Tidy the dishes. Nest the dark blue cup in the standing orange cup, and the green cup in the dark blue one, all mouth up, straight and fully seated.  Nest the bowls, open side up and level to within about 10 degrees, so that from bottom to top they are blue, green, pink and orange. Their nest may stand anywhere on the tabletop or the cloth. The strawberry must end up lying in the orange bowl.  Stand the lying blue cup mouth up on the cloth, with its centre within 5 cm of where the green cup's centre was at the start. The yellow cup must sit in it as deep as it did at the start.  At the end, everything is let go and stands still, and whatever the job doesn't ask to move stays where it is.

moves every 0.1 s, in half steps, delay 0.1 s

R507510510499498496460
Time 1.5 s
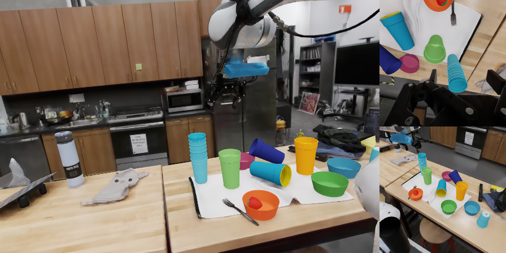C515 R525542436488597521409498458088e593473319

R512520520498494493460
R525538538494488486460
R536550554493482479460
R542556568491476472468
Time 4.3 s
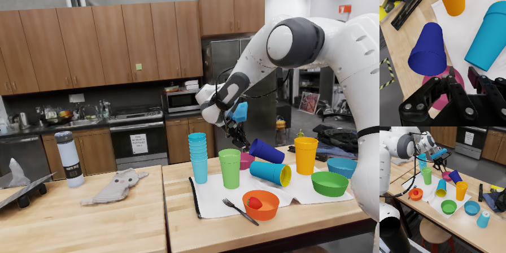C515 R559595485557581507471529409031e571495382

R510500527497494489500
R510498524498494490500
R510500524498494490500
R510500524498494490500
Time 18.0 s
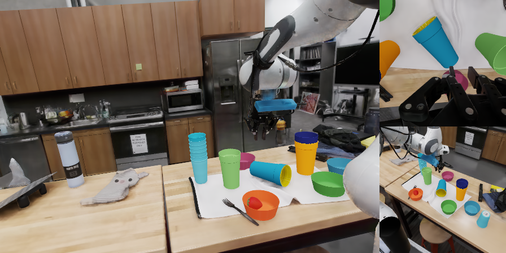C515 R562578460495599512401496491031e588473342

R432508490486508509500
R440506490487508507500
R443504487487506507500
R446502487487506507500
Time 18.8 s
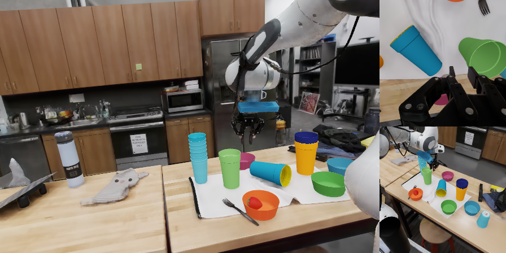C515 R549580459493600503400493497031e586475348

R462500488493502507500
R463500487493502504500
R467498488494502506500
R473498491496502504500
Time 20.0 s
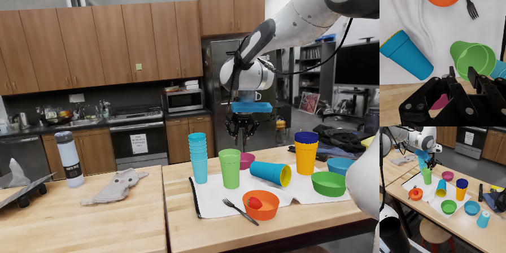C515 R543580457490600500400490498031e585475350

hold
hold
hold
hold
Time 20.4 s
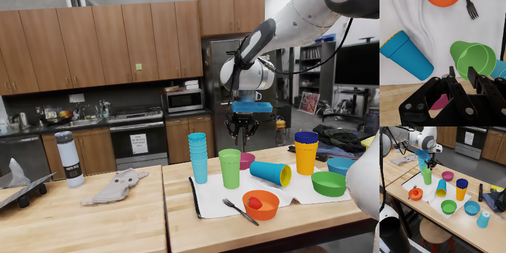C515 R543580457490599500401490499031e585475350

hold
R499514501
R500530503
R499546504
R497558506
R496558507
R496556504
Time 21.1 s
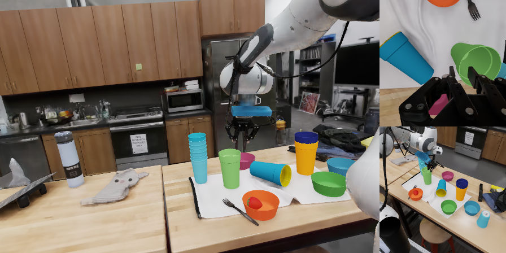C515 R543585457490600498400490499031e584476353

R497544503
R497536503507498501500
R497524503507498501468
R500514503507498501469
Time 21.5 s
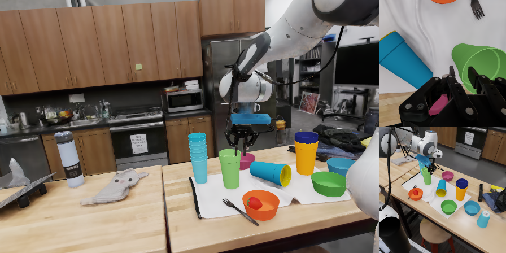C515 R542592457490600497400490499029e583477356

R501510501506498500472
R501506501506498500482
R501506501506498500493
R501506501
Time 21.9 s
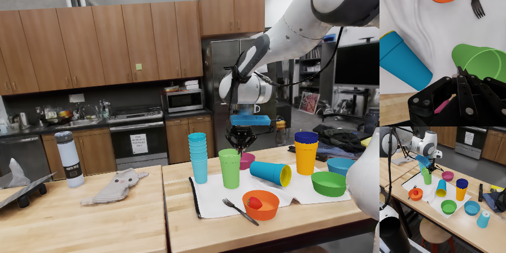C515 R542592457490600497400490499002e583477356

R503490500
R504474499
R510442498503500500497
R518410498
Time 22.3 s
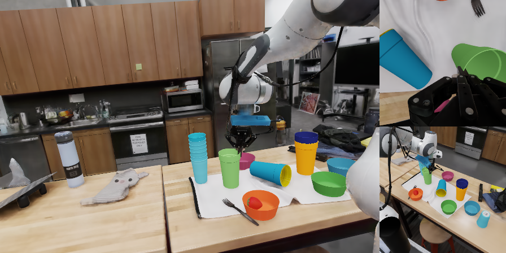C515 R542592458490600499401490499002e584477356

R537394499500504500497
R554388499
R568396499497506500497
R575408500497506500497
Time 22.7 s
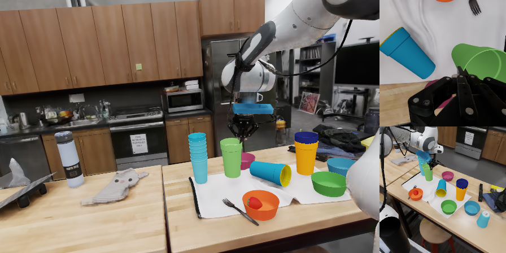C515 R546580459490599501401490500002e585475350

R576418501497508500497
R576422501496506499497
R576426501496506499497
R578426503496506499497
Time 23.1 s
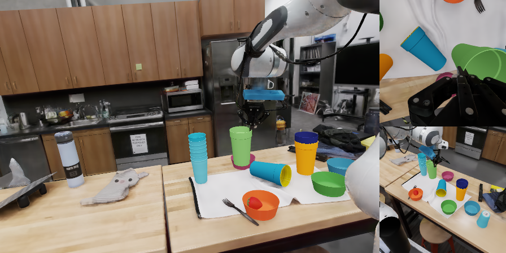C515 R556569460490599502401489504002e588474345

R581426503496506499497
R584428503496506499497
R584428503496506499497
R586430503496506499497
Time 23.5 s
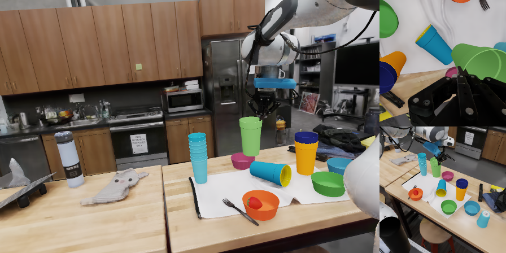C515 R567560462489599503401489508002e590473343

R586432503496506499497
R588436504496506499497
R588438504496506499497
R591440504496506499497
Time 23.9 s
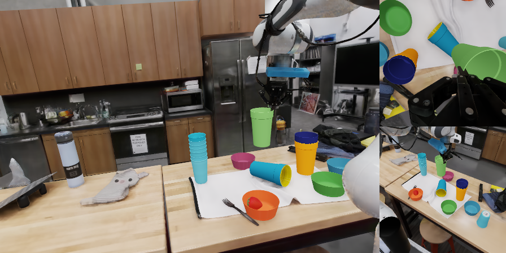C515 R579552464489599503401488512002e592473342

R591442504494506497497
R592446505494506497497
R593450507496506496497
R596456509496506496497
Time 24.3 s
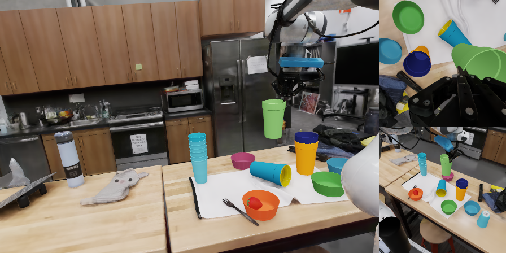C515 R592545465488599504402488516002e593473342

R599464512494506497497
R602470512494506497497
R604480513493506496497
R598486514494506497497
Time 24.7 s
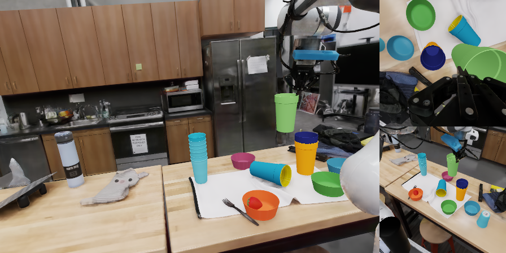C515 R605541466489599505403488520002e595474344

R574490510494504497497
R564494509493502499497
R552496506493502499497
R548498505493502499497
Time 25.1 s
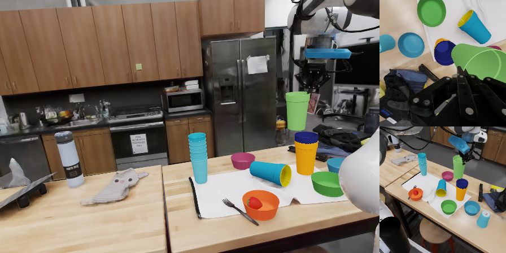C515 R616541468490599505403489522002e596474348

R544498503
R537496502
R531496502
R527496501
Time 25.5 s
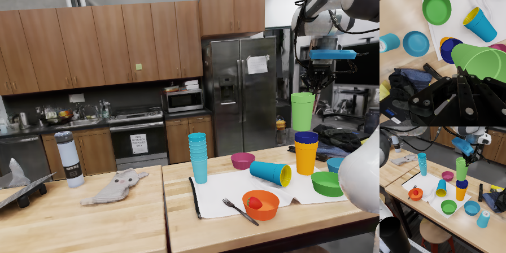C515 R622542469490599504403490523002e597475350

R525496499
R525496499496502501497
R525498499
R523496500
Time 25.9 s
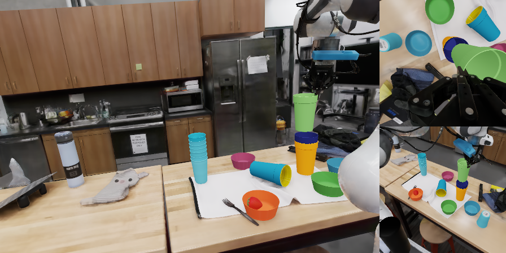C515 R624543469491599504403490524002e597475351

R517494500
R510492501
R507490501
R507488501
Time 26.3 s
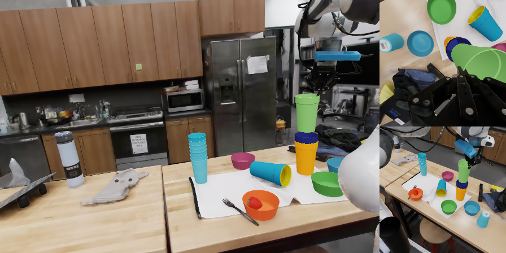C515 R626544469491600503404490524002e598476352

R506490500
R503494500
hold
hold
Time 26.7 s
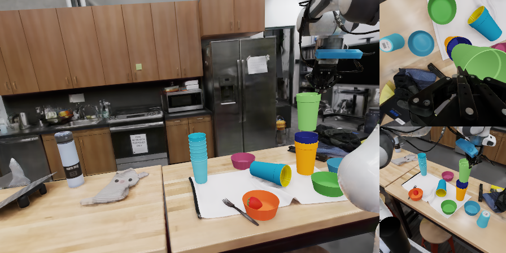C515 R627543469490599503404490525002e598476353

hold
hold
hold
hold
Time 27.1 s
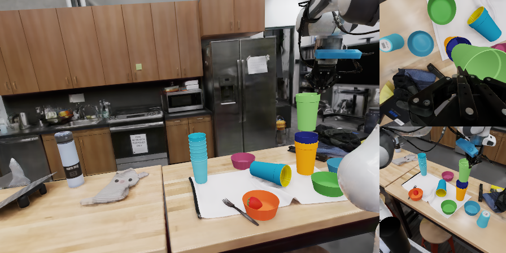C515 R627543469490599502404490524002e598476353

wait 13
R500516497
R499532499
R499562499
R500584503
R500600506
R500608506
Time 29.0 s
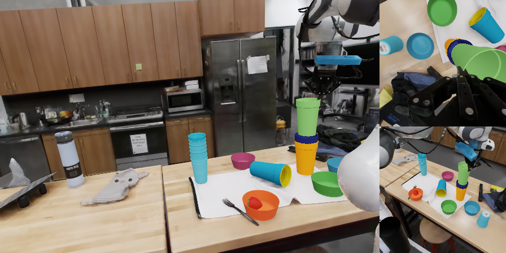C515 R626550468490599501404490525002e598476354

R502608507
R500606508
R500596508
R500586508
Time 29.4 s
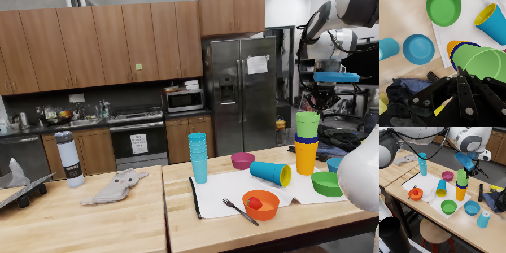C515 R626565468490599500404490526002e598477355

R500572508
R502560510
R502548510
R502540510
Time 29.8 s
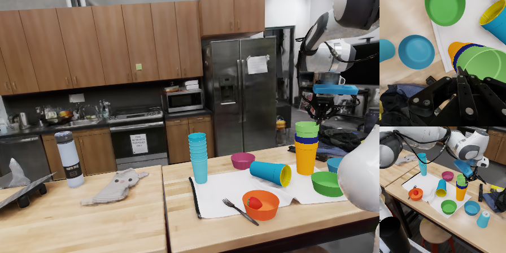C515 R626574468490599500404490526002e598477357

R502530510504496501529
R502522510504496501529
R503516511504498501527
R504514510506498500517
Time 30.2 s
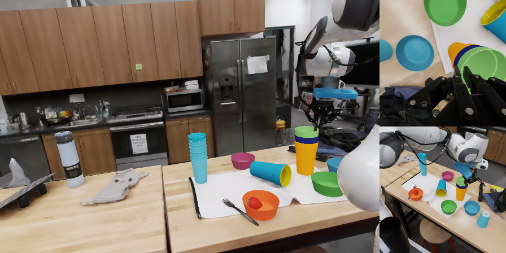C515 R626577468489599500404489525019e598478358

R507502510504498499507
R507492510
R507468507
R507446507
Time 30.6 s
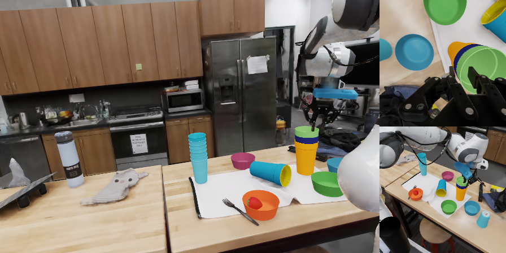C515 R626577469489599501404489525031e598478358

R507438504
R506440497
R506458494
R507478493
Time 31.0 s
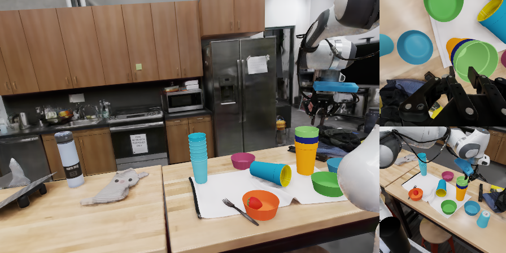C515 R626570470489599504404488524031e598477356

R507490493
R506496494
R506498494
R506498494
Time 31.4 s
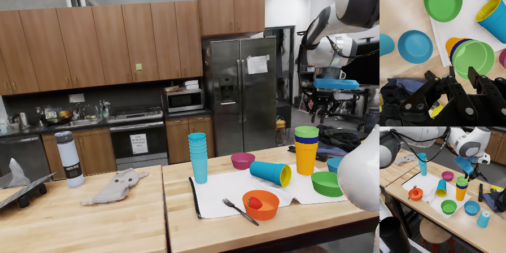C515 R626568470489599504404488524031e598477355

R507498496
R507498498
R506498500
R504500501
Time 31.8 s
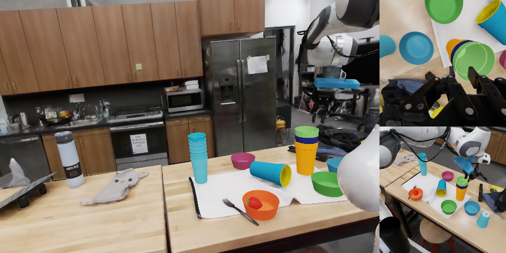C515 R627568469489599502404489524031e598477355

hold
hold
hold
hold
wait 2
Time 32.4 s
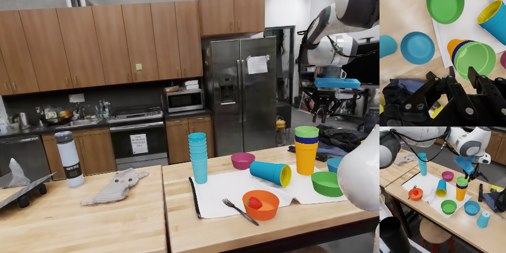C515 R627568469489599502404489524031e598477356

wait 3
R494500486
R490500471500500497500
R481502445498500493500
R470502421497502489500
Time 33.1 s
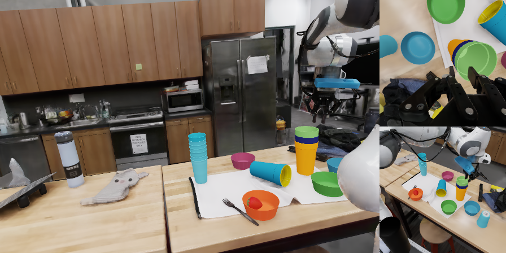C515 R627568468490600501403490524031e598477355

R457502406498502487500
R450502399500502486500
R441510402503500486500
R437520406504500484500
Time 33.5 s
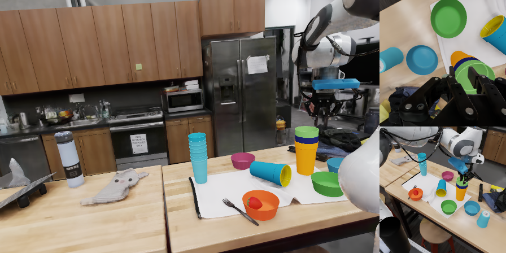C515 R623569458497600496403498524031e597474347

R436536416505500483500
R436550425505500483500
R442564436504500484500
R448572444504500484500
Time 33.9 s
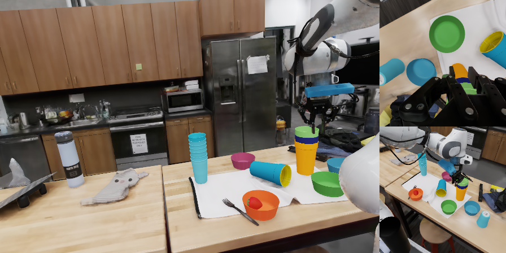C515 R615573448505600495403506524031e595473338

R455578454504500484500
R460582461504500484500
R463586467504500484500
R466584472504500487500
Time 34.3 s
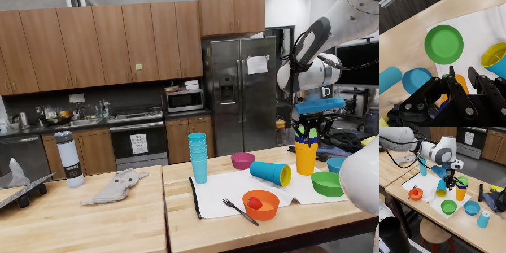C515 R609584442514599493404515524031e593472336

R474566481504500490500
R480560486503500491500
R484552490504500493500
R486548492504500493500
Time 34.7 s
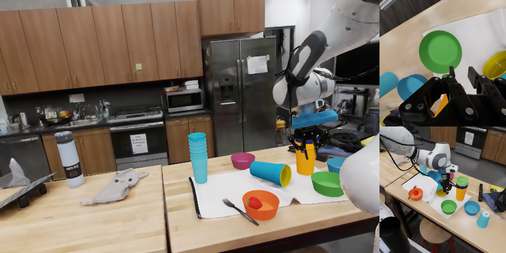C515 R606593439519598493405521524031e592473339

R486546492503500494500
R486538492
R486532495
R489528495
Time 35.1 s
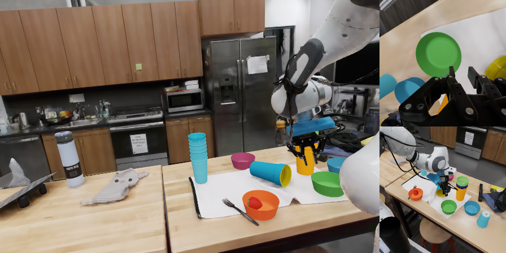C515 R605599438522597492406524524031e592473342

R489528495504500499500
R487528493
R487530493
R487524493
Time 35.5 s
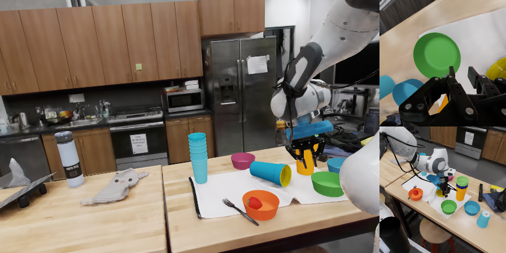C515 R604602438523597492406525524031e592473344

R490518493
R490512493
R491508495
R493506493
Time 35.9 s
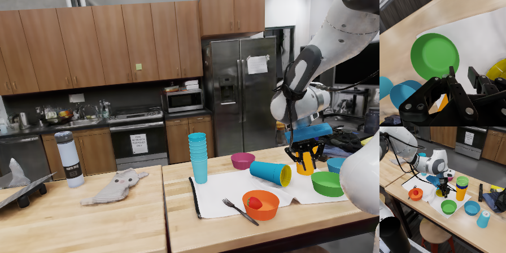C515 R604604438523597492406525524031e592474345

R497502494
R501498496
R503496497
R504494499
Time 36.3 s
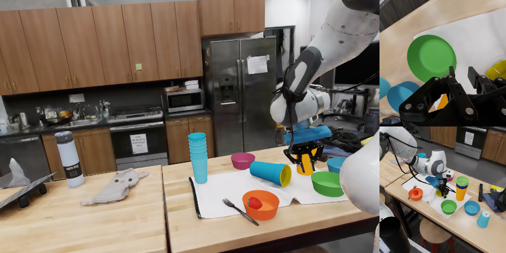C515 R602605438523597493406524524031e592474345

R504494499
R503496500
hold
hold
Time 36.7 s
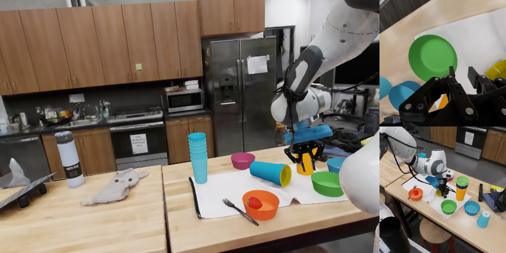C515 R603604438523597494406524524031e592473344

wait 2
R504516499499498499500
R508528497
R511544497
R511556500
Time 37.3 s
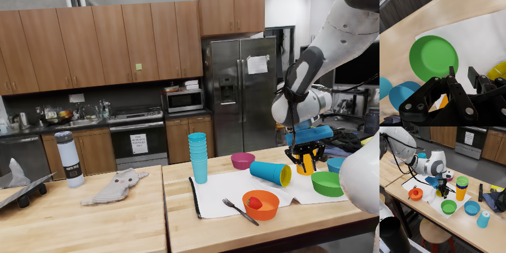C515 R603605437524597494406525523031e592474344

R511558503
R510556504
R509548505
R509540505
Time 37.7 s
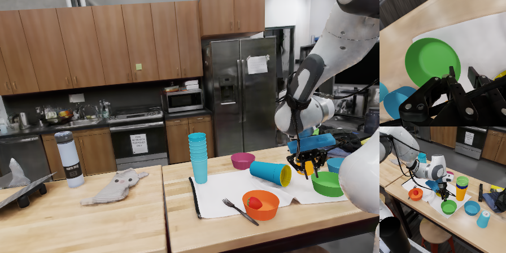C515 R605612436524597494406525523031e592474348

R507528507501502499468
R507520507501502499468
R507514507500502500472
R506512506500502500482
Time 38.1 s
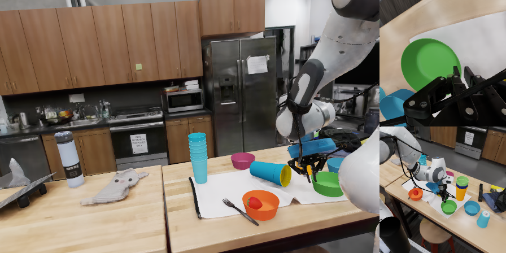C515 R605615436524597494406525523012e592475351

R506510506500502500492
R504510507
R504494507
R504476507
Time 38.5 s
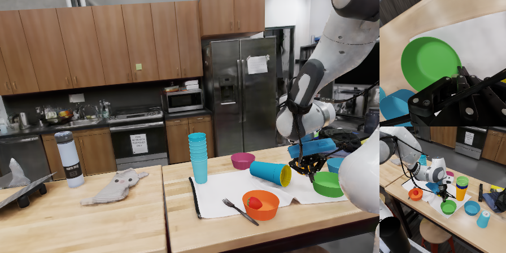C515 R605615436524597494406525523003e592475350

R513446507500494500496
R520414508500488500496
R540402508497472500496
R554398507496460501496
R567412511496452501496
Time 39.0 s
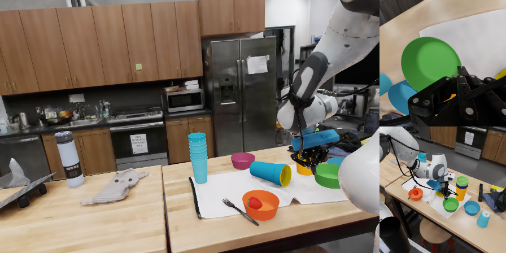C515 R609606438526597497405526517003e593474345

R574428513494448503496
R580446521494446503496
R583460527494444503496
R583476541496444501496
